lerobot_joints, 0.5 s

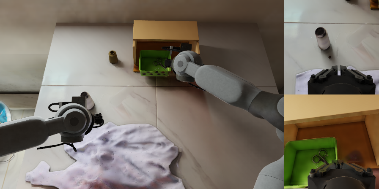R joints 32 57 -82 74 138 -19 39, 729 -142 63, 58 10 -81, -2 -99 -14, 2. L joints 131 35 -90 -124 -151 14 -66, 438 180 105, 41 1 -91, 3 -100 0, 9. Camera 127 -9 936, 45 0 -89, 0 -100 0
{"right_j1.pos": 31.9, "right_j2.pos": 56.9, "right_j3.pos": -82.3, "right_j4.pos": 74.3, "right_j5.pos": 138.3, "right_j6.pos": -19.3, "right_j7.pos": 38.8, "right_grip.pos": 3, "left_j1.pos": 130.5, "left_j2.pos": 35.4, "left_j3.pos": -89.9, "left_j4.pos": -123.6, "left_j5.pos": -151.3, "left_j6.pos": 14.1, "left_j7.pos": -66.1, "left_grip.pos": 10}

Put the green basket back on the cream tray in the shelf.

{"right_j1.pos": 29.2, "right_j2.pos": 63.2, "right_j3.pos": -82.2, "right_j4.pos": 61.2, "right_j5.pos": 137.0, "right_j6.pos": -23.3, "right_j7.pos": 33.3, "right_grip.pos": 0, "left_j1.pos": 130.5, "left_j2.pos": 35.4, "left_j3.pos": -89.9, "left_j4.pos": -123.6, "left_j5.pos": -151.3, "left_j6.pos": 14.1, "left_j7.pos": -66.1, "left_grip.pos": 9}
